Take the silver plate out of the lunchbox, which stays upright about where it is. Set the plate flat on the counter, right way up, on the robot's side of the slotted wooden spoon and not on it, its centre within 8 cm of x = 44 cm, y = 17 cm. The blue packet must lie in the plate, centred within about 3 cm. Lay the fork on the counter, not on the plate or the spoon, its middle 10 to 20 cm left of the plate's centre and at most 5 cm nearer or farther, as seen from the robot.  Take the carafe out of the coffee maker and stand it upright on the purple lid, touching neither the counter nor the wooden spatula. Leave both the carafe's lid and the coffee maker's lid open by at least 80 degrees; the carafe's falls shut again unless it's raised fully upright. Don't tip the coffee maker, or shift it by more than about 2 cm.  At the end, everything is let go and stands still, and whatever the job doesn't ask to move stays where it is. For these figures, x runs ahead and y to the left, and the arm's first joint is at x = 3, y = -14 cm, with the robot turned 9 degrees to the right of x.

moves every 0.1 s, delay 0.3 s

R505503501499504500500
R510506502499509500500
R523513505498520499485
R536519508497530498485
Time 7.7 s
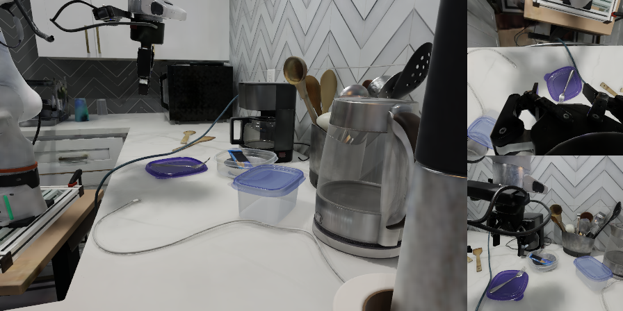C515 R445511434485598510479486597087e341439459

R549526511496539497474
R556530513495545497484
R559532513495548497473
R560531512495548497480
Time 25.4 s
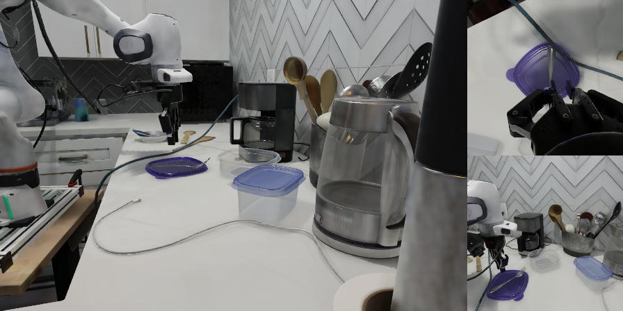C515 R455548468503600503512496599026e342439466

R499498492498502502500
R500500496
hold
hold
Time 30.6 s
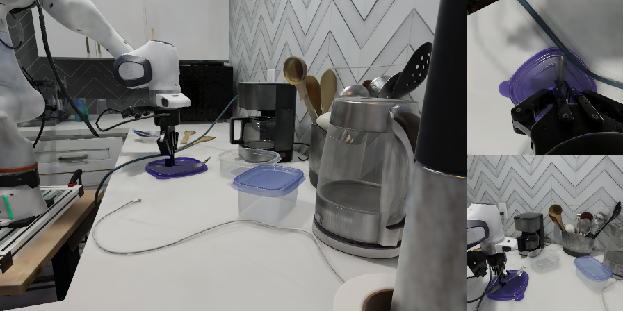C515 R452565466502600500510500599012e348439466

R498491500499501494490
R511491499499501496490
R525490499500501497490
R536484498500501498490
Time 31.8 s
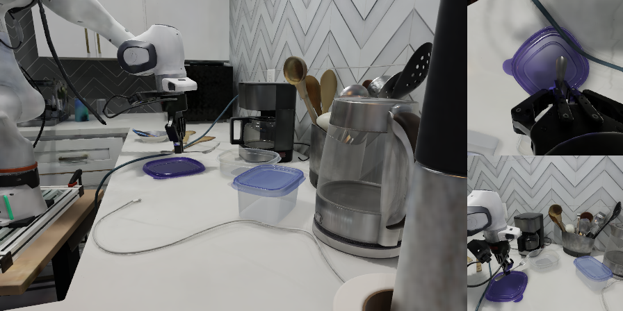C515 R460553466506600500510500599012e347439466

R511489495
R511488495
R511488495
R508490497
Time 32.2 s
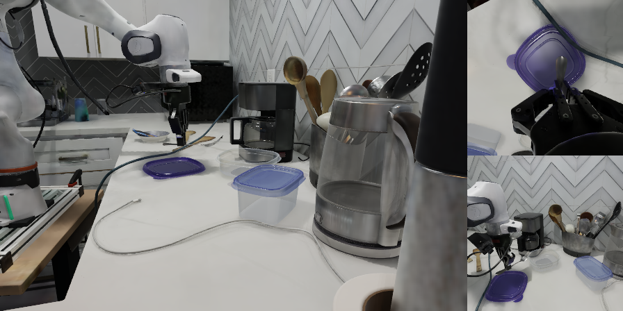C515 R462549465504600500511500599012e347439466

R505494498
R502498500
hold
hold
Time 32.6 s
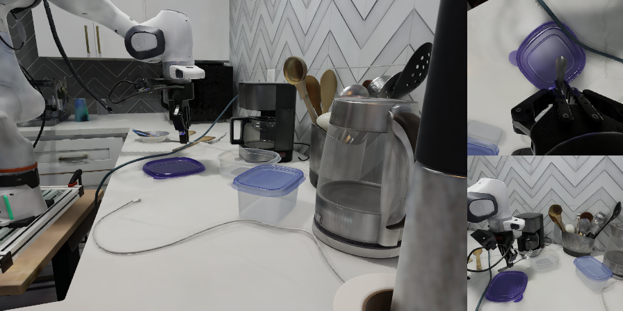C515 R464546464504600500511500599012e349439465

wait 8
R495500506499499500490
R492500513
R484499530500497500490
R476497544500496500490
R465494562500495500490
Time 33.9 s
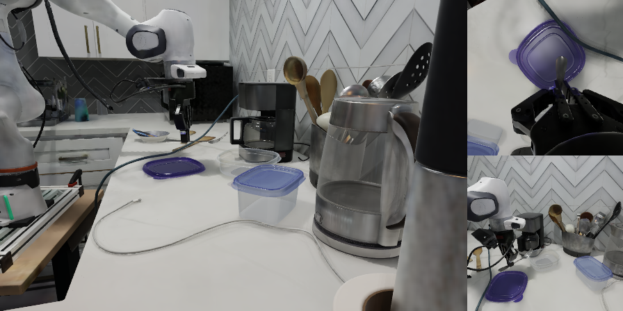C515 R465546465504600500511500599012e349440466

R457492576500495500490
R451491584500495500490
R448490586501496500490
R447491585501496500490
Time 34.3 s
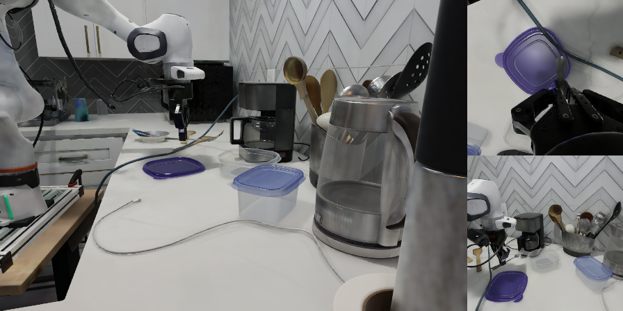C515 R460547478503600499503501600012e346439467

R448492584502496500490
R450493583502496501490
R451493583502497501490
R452494583502497501490
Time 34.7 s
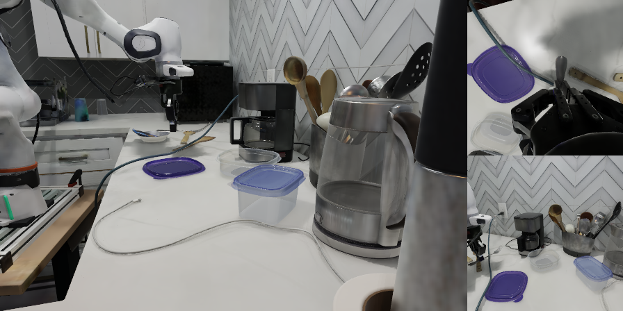C515 R447545505503600498494502600012e338439470

R453493584502496501490
R455492585502496502490
R457492586502496503490
R460496584502497503490
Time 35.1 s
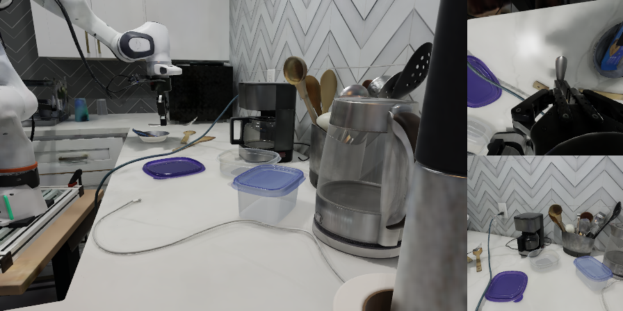C515 R433544530503600498486502599012e334439472

R462501583502498504490
R461509583502498504490
R460515585501498504490
R460522583500498503490
